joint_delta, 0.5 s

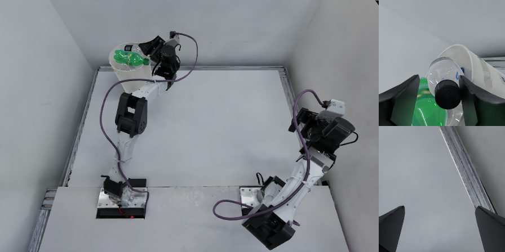R joints -43 40 44 -29 -24 -7, 232 -429 264, 88 -26 -39, -30 -95 -5, 88. L joints -23 139 117 31 -59 64, 623 222 285, 80 60 7, 38 -41 -83, 52. Camera -160 18 956, 48 0 -88, 0 -100 0

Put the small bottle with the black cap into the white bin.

R500500500500500500501 L441488535433457463499
